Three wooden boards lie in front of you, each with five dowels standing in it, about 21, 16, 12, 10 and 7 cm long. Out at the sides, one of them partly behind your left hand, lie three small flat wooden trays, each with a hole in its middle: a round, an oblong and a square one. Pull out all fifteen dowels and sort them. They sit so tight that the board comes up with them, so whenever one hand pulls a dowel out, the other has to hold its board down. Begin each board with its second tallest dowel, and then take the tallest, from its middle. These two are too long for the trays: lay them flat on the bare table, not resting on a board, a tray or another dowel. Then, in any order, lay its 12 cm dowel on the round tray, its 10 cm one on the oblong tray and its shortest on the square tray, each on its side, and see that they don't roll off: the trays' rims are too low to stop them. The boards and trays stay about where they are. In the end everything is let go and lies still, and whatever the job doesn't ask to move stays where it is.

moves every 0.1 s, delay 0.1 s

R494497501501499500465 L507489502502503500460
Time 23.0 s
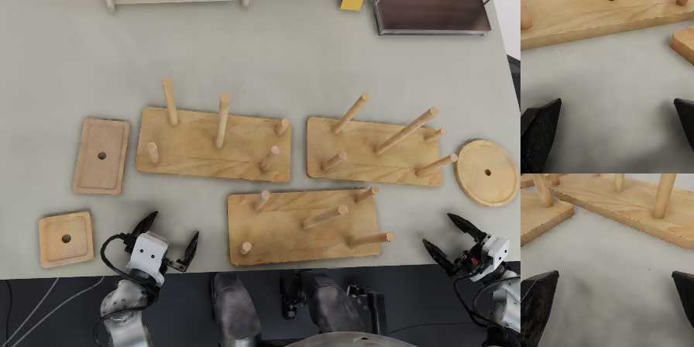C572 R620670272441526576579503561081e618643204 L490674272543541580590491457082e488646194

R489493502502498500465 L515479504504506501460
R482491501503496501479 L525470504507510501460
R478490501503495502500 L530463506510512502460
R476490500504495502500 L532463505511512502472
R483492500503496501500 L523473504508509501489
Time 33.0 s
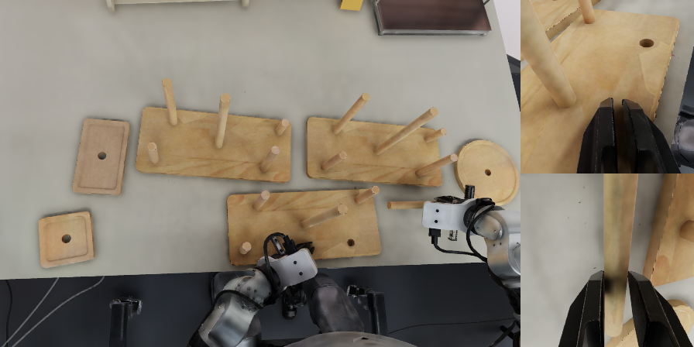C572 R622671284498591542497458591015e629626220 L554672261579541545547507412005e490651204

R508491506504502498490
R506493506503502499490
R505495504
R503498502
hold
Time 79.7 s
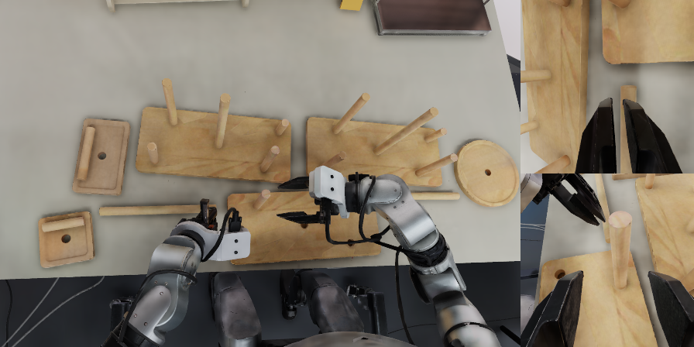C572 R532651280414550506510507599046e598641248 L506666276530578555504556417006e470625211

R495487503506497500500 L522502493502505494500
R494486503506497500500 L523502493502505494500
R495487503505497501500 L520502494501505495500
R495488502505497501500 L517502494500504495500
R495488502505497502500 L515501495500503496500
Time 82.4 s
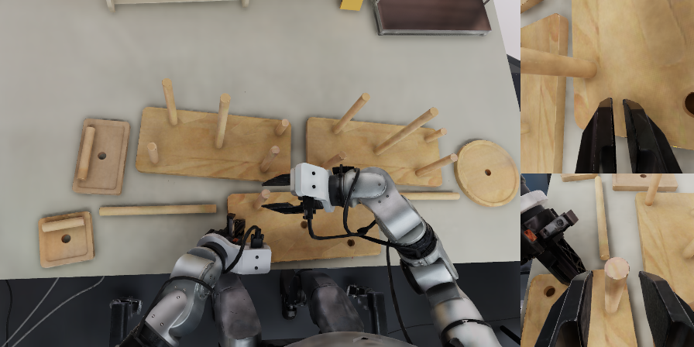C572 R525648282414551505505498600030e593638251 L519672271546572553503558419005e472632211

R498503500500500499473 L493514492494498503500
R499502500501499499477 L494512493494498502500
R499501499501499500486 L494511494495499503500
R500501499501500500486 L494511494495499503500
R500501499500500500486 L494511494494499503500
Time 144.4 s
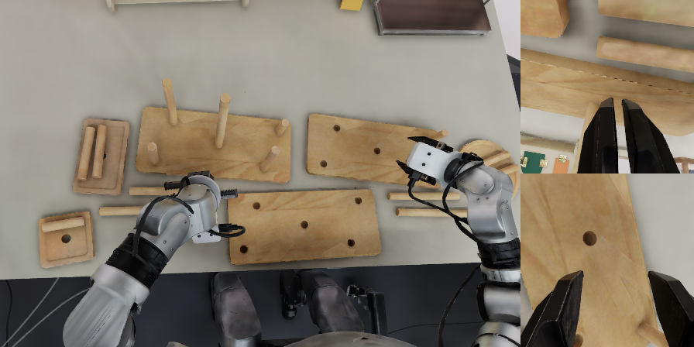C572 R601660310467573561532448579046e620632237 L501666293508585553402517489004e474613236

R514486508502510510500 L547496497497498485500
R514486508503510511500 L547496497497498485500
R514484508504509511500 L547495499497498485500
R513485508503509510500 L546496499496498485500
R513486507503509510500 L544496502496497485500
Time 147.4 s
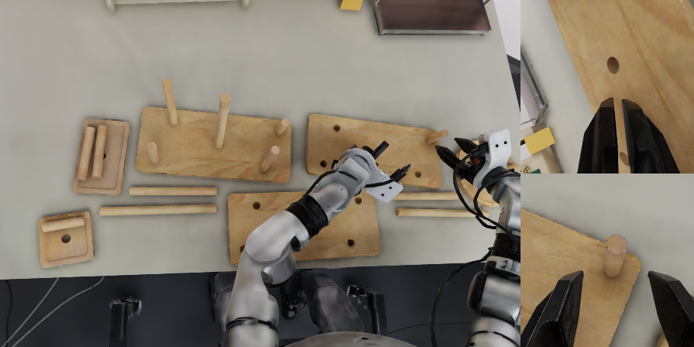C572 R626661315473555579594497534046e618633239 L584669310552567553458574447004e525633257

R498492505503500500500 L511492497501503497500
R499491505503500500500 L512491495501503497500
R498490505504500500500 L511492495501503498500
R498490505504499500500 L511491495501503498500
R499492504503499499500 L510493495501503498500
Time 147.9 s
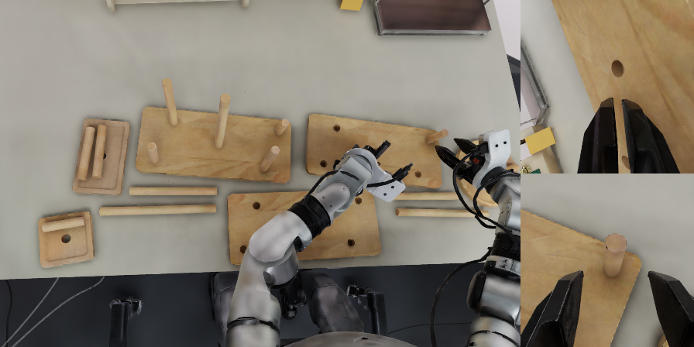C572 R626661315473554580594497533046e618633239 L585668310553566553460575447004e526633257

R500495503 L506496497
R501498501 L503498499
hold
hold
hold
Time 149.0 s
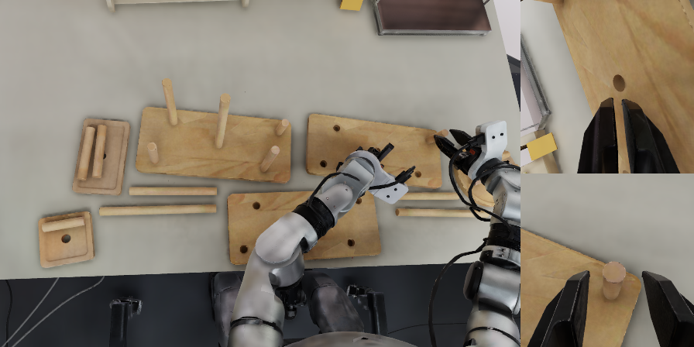C572 R625661321474551582595497532034e616632243 L587670310555565553461576448004e528633256

R496506504499500499491 L489524494494498505500
R497504502499499499473 L491519494494499504500
R497502501500499500477 L491518494494499504500
R498502501500500500487 L492517494495499504500
R498502501500500500487 L492517494495499504505
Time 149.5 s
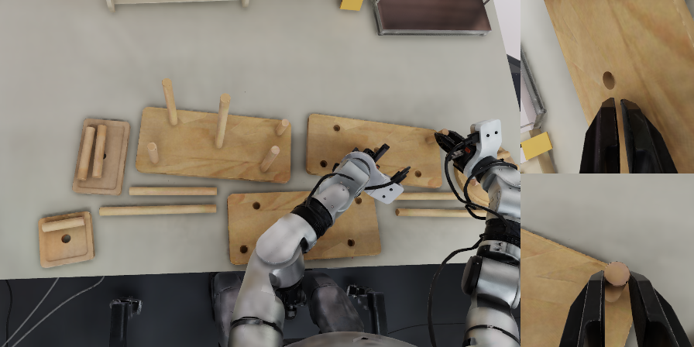C572 R624663322474552581595497532014e615631245 L587672310555565553462576447002e529634256

R498502501500500500487 L492517494495499504505
R497489506504499500490 L484530489491498507500
R496477511508498500490 L476542485487497511500
R496474512509498500490 L477545482485497511500
R496464511509498500490 L478543483486498511500
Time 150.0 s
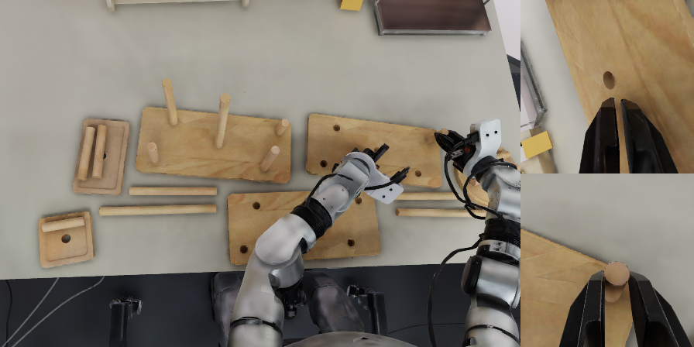C572 R624663322474552581595497532014e615630245 L587672310555564554462576447003e528634255

R496453511509498500490 L478541483486497511500
R496447511509498500490 L478541483487497510500
R497452509508498500490 L479541483487497510505
R499483500 L488528486491500507505
R500492499 L494515491494501504505
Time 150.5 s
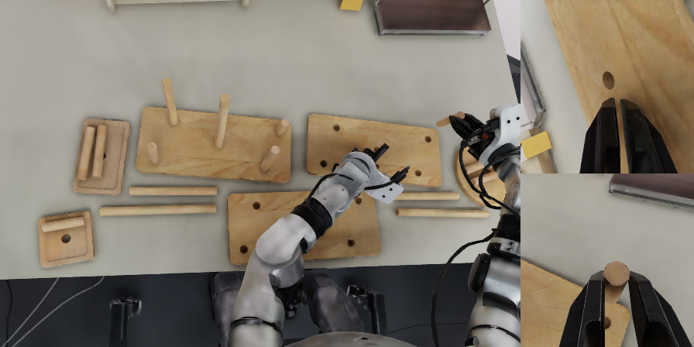C572 R624649325474546585594494533014e616628246 L587672310555564554462576447002e528634256

R500494501 L496513492495501503505
R499495501 L498500494496500502505
R498496500 L500487496497500500505
R498497500501498501490 L503474498499501497500
R498497500 L504477501501500496500
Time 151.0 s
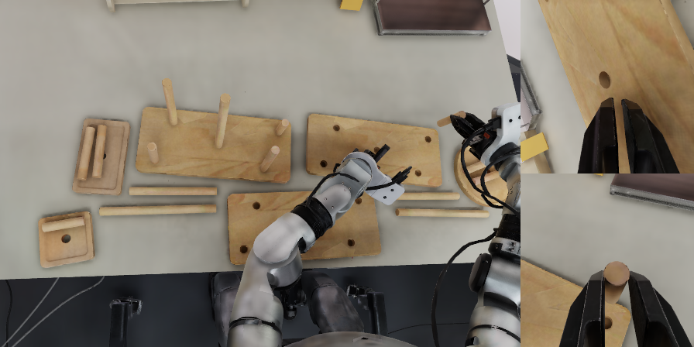C572 R623648325473545585594494533014e616628245 L586671309553567551460573445004e527633256

R484502498505495503490 L497481498497499495500
R470505495509491505490 L487485496493497494500
R469501496510491506490 L487486495493498494500
R468496495511491507490 L486489494493498494540
R466498491511491507490 L484492493492498494540
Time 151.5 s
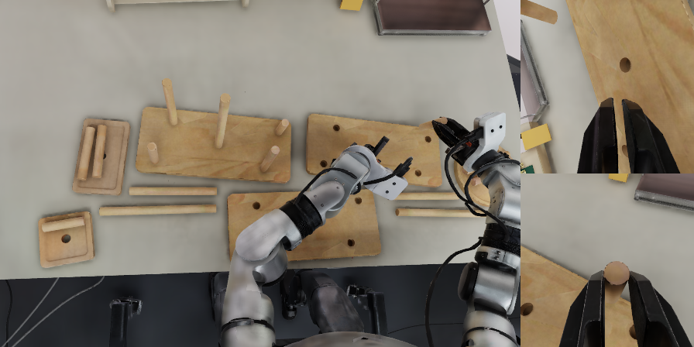C572 R614651323463538585591497541014e615634242 L583663308557566549466573440011e521634257

R467499490511491507490 L484493493492498494527
R467495489511491507490 L484492491492498494508
R466495487511491507490 L482492490492497494500
R465496485511491507490 L481492490493497493500
R464495484511491507490 L481492489493497493500
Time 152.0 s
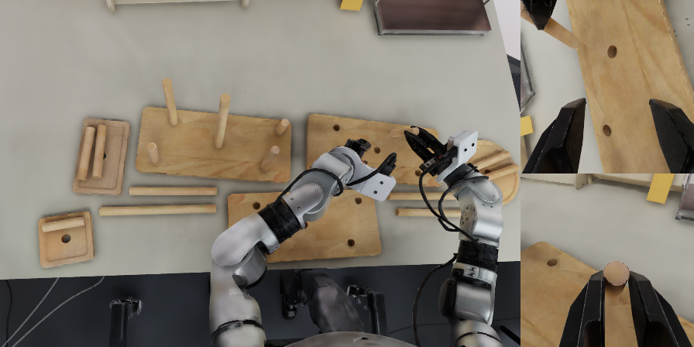C572 R599654318449523583585500552014e611643236 L575661304560567543474567431045e513637256

R464495482510491507490 L481492489493497494500
R464496481509492506490 L481491489493497494500
R464496479509492506490 L481491489493497494500
R463495477509492507490 L480492489493497494500
R465495477509492507490 L480492489493497494500
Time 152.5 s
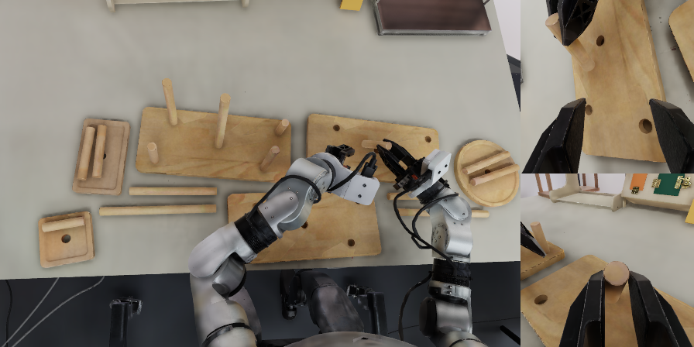C572 R584654310438507578579502562014e605650229 L567659299563567538482561423045e505640252

R465495476508492507490 L479492489493497495500
R466495476508492506490 L479492489494497495500
R468496476507492506490 L481493489494497495500
R476496483505494504490 L487494492496498496500
R480496485504495503490 L489495494497498497500
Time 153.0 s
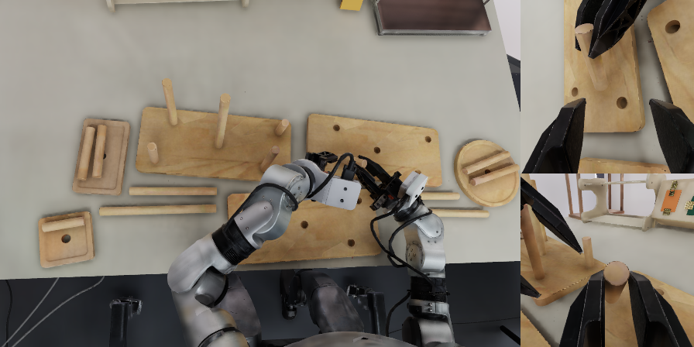C572 R571653301431493572572502569014e599655222 L559656294567566534489554417045e498641248

R482497485504496503490 L489497495497498498500
R483497485503496503490 L488498495497498498500
R485497488503496502490 L490497495497499498500
R487497490502497502490 L491498496498499498500
R488498490502497502490 L492498497
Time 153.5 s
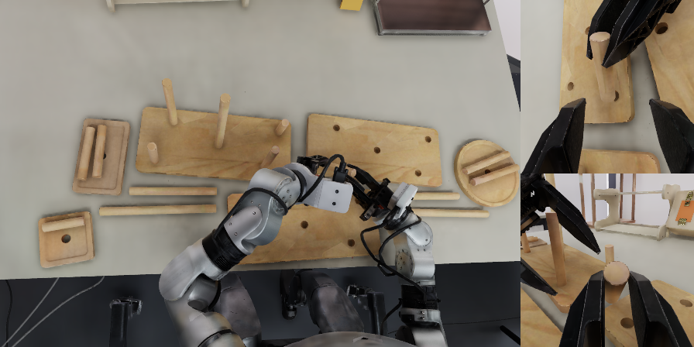C572 R565652296429488569569502572014e597656219 L555655292568566532491551415045e495642246

R489498491502497502490 L492499498498498499500
R489499491502497502490 L493499498
R489499491502497502490 L492500497
R491500492501498502490 L493500498
R493500494 L495500499
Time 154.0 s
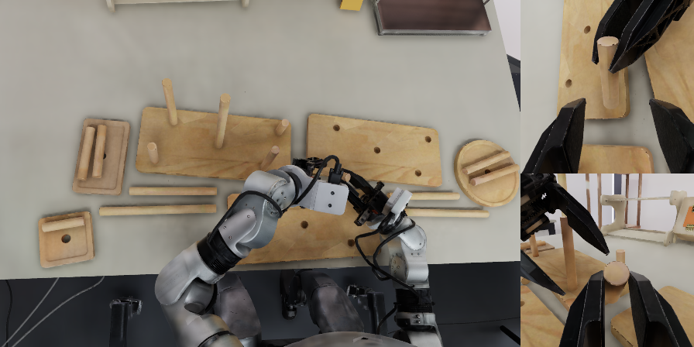C572 R562652294428484567568501573014e595656217 L554654291569565532492550414045e494642245

R495500495 L496501500
R496499496 L496501500
R496500496 L496501500
R497500497 L496501500
R498500498 L497501500
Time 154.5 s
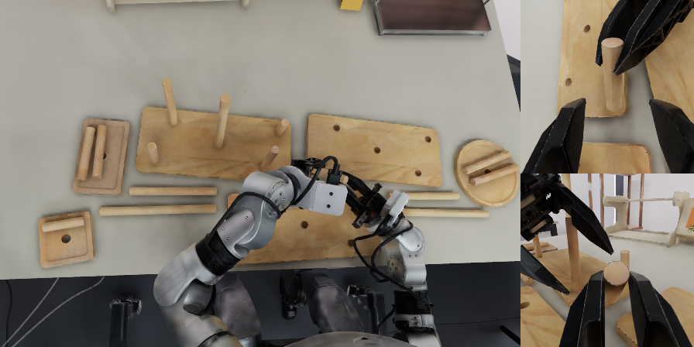C572 R560652293427484567567502574014e594656216 L553654290569565532493550414045e494642245

L498500500
hold
hold
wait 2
L507507504499500499495
L514513508498499499495
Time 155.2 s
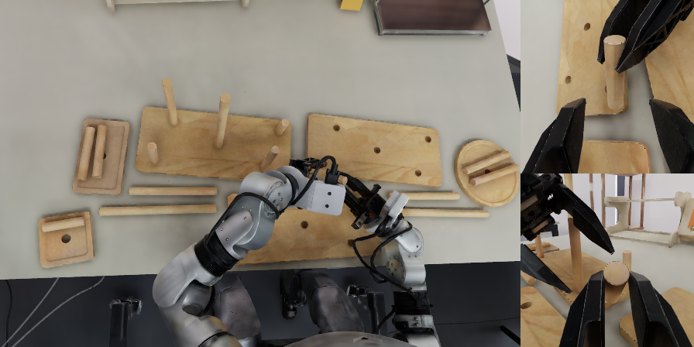C572 R560652292427483566567502574014e594657216 L553654291569565532493550413044e494642245

L516516509499499500487
L514514507500500501489
L509509505501500501486
L507505503502501501491
L504502502502501501473
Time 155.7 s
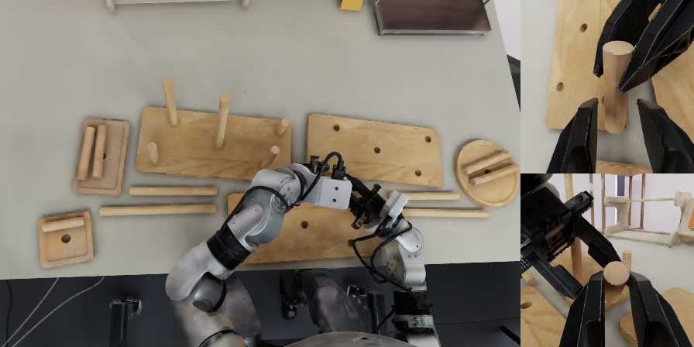C572 R560652292427483566567502574014e594657216 L558660293569565531495547412025e498644246

L503500501502501501477
L503500499500501501487
L503500499500501501487
L503500499500501501487
R500499500500500500533 L502500499
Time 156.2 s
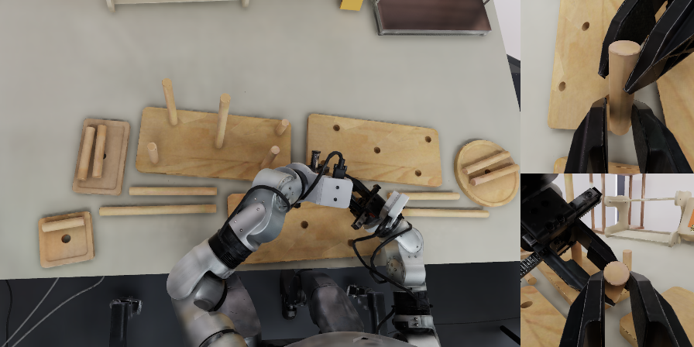C572 R560652292427484566567502574014e594657216 L558660294568565532495548412014e498644246

R500499500500500500533 L502500499
R500499500500499500525 L499496502
R500501500499499500506 L496493506
L483486507501499500490
R501502500 L470481508501497501490
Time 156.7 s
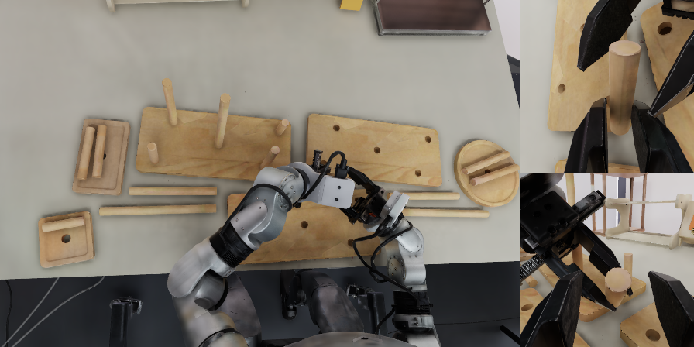C572 R560651292426483566566501575046e594657216 L557659294568566531493548413014e498643246

L469480506501497501490
L470489496500497502490
L467499488500497503490
L474502488500498502490
L476502487500498502490
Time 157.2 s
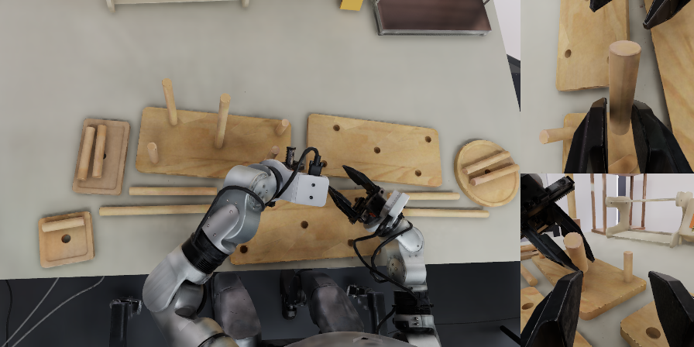C572 R560652292426484566566502575046e594656216 L543656293563570534494548412014e490640243

L472504485500498504490
L474504487499497504490
L472501491500497504490
L466502493500496505490
L459504493499494507490
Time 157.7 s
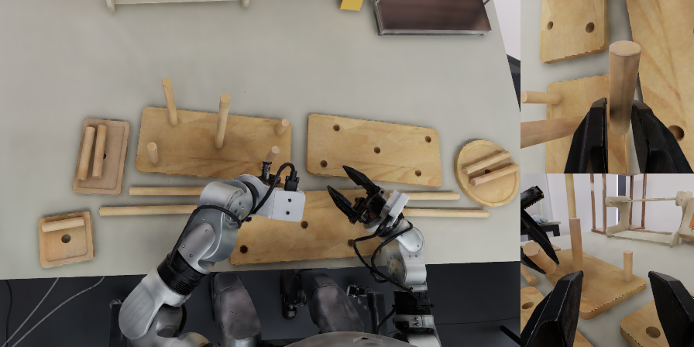C572 R560652292426484566566502575046e595656216 L532659287557575535494546411014e482639235

L460502496499494507490
L459501498500493507490
L456501499500492506490
L455501497499492507490
L455500496499492508490
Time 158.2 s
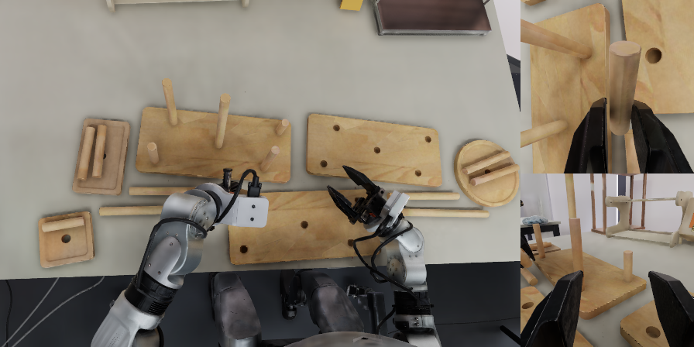C572 R560652292426484566566502575046e595656216 L514662285544581538496544410014e476635227

L456500495499492508490
L456500494499492508490
L455500493499492509490
L455499492499493510490
L455498492500492510490
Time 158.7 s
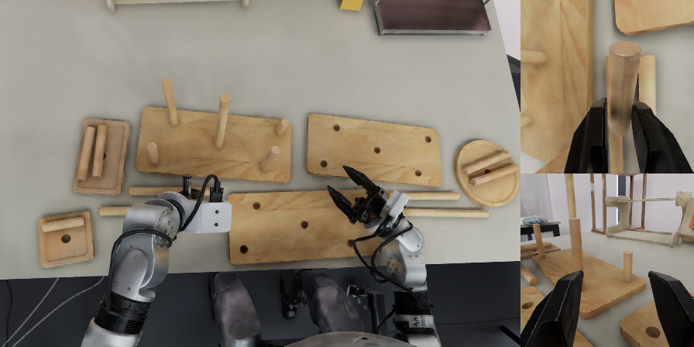C572 R560652292426484566566502575046e595656216 L496664281529588538500540408014e472630219

L454498493500492510490
L453497493500492510490
L452496492500492511490
L453495490499492511490
L453495489499492511490
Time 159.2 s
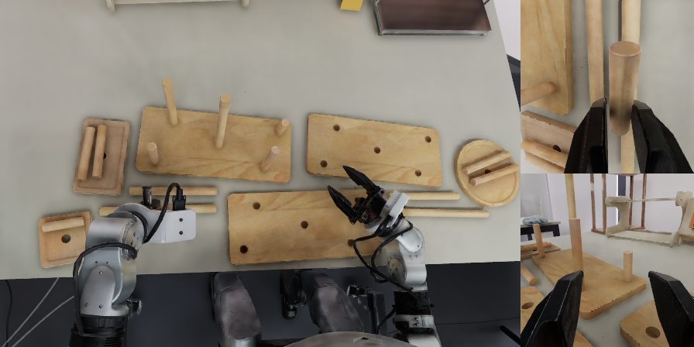C572 R560652292426484566566502575046e595656216 L478665276513592538504538407014e470626213

L453494489499491511490
L453495487499491511490
L454494487498491512490
L454496486499492512490
L455497485499492511490
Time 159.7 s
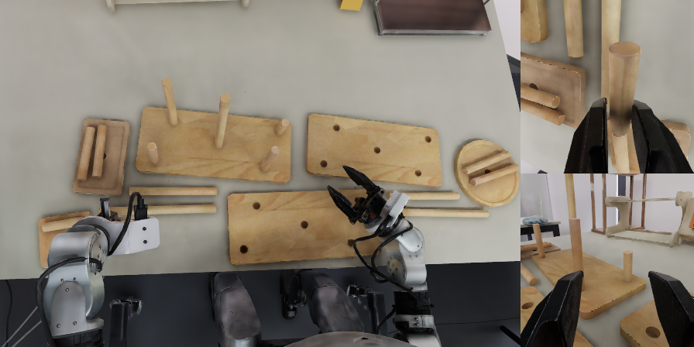C572 R560652292426484566566502575046e595656216 L460665270495594535509535407014e470623209

L458499486500492510490
L468498489500494508490
L473499490500495507490
L476499490499495506490
L478499490499495505490
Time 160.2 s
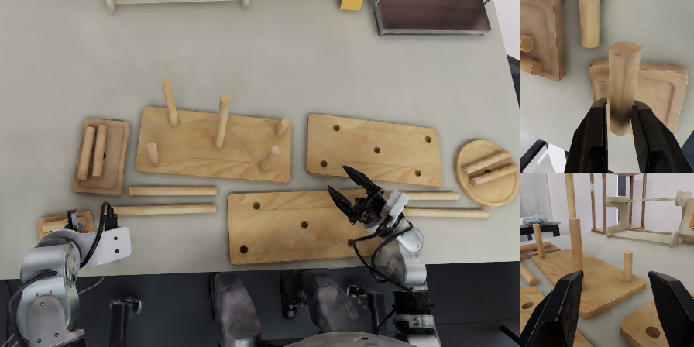C572 R560652292426484566566502575046e595656216 L447665266482593533512535407014e470622208

L481499491499496505490
L483498493500496504490
L485498494500497504490
L486498494500497504490
L486498493500497504490
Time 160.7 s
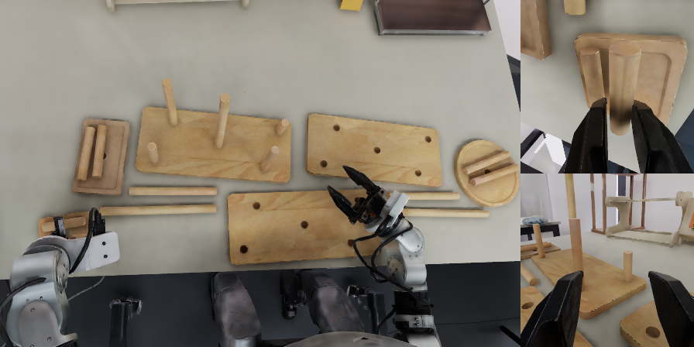C572 R560652292426484566566502575046e595656216 L442666263477592531513535407014e470622207

L486498493500497503490
L487498494500497503490
L490498496500498502490
L493497497
L494497497
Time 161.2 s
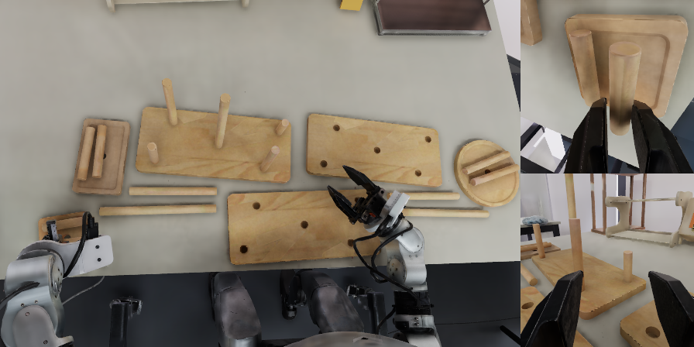C572 R560652292426484566566502575046e595656216 L439667262474592531514535407014e470622207

L495496498
L495496498
L495496498
L496497499
L497498500
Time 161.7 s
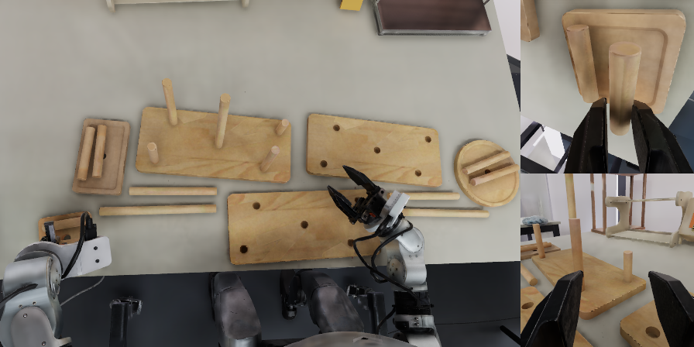C572 R560652292426484566566502575046e595656216 L439667261474592530514535407014e470622206

L498499500
hold
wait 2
L500505503
L500510506
L500514505
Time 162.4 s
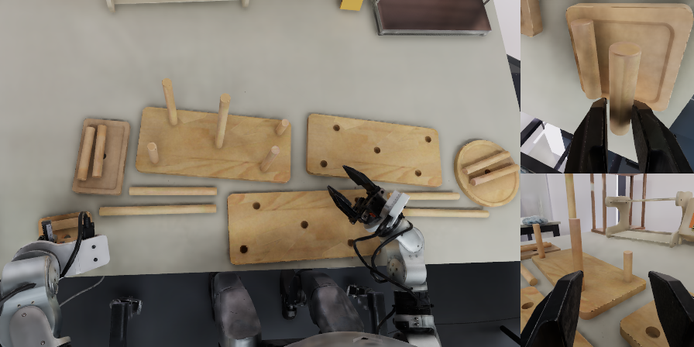C572 R560652292426484566566502575046e595656216 L438667262473591531515536408014e470622207

L499514502498499501490
L500511501
L501508500
L501506499499500499514
L501504499
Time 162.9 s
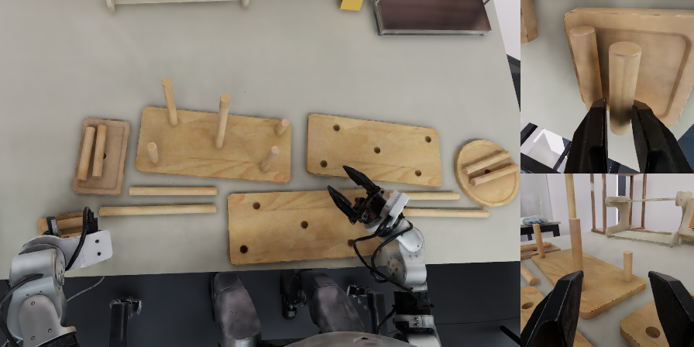C572 R560652292426484566566502575046e595656216 L438670263472591530515536408015e470623209

L502503500500501499505
L502502500
L502498500
L502495499
L502488496
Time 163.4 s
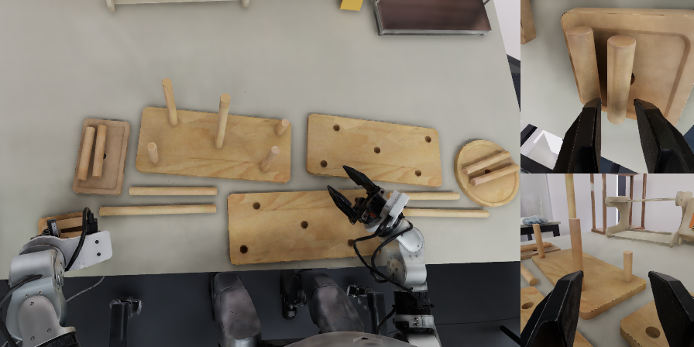C572 R560652292426484566566502575046e595656217 L438670263472591530515535408022e470623209

L503480494
R493492508500498497462 L508479505505498495500
R486483515500496493462 L512480518509495491500
R479477519499495489476 L516481526512494486500
R476476519499496488495 L518482526512493484500
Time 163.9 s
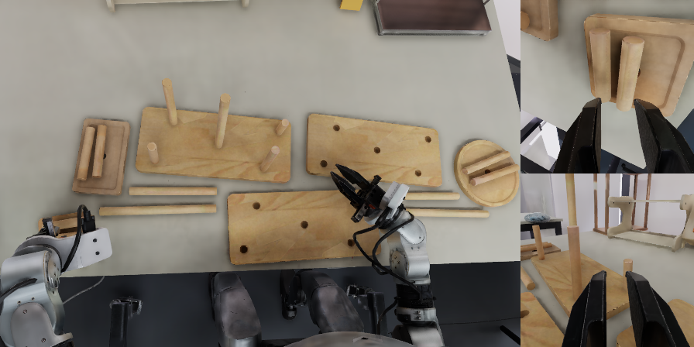C572 R557647296424487563564498577009e595656221 L440664265477591534520539410022e470622208

R483486512498498491500 L513488516508495488500
R481488510499499490500 L513491515507495488524
R476485511500498488500 L517492518509495485524
R468481512502498485500 L520492524512494482513
R466485511501499484500 L520495523511494481500
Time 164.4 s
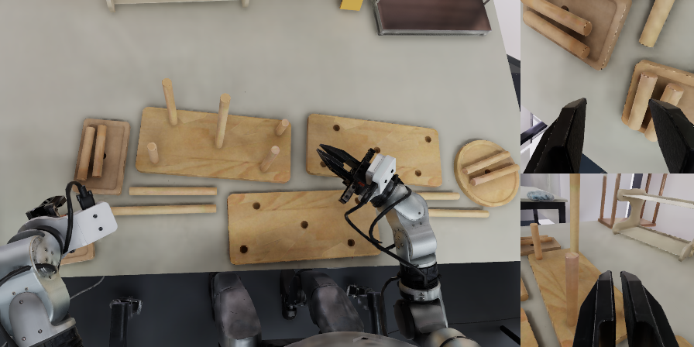C572 R547638302420500560559488580005e596652232 L447658274492588547536547419044e470624212

R478493506500500489500 L513498514506496488500
R476495504501500489500 L513497515506497487500
R471493504502500487500 L516495518508496485500
R464492504504500484500 L519490524511495481500
R464498502504500482500 L519489523510495481500
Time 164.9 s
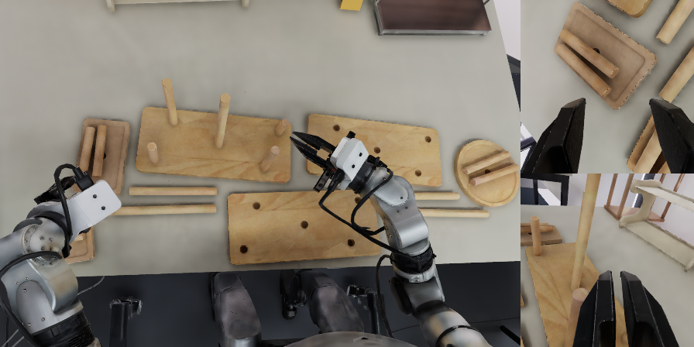C572 R533633304420514558553474581005e591646244 L453656283507581559553547429045e471627216

R466507501504501481500 L518485524511496480500
R467511501505502480500 L518485523510496480500
R470517500506502480500 L517484523510497480500
R473520501506502480500 L517484523510497480500
R477525500507502479500 L517484523510497480500
